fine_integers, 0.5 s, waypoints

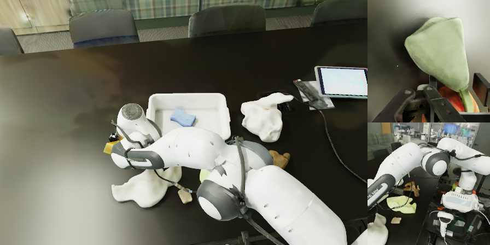R 638 555 41, 21 23 -95, 29 91 29, 50. Camera -43 373 1073, 61 -7 -79, -11 -99 0
63834,55513,4089,4792,29062,4012,4984

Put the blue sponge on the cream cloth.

62160,51356,13897,3941,29113,3909,4990
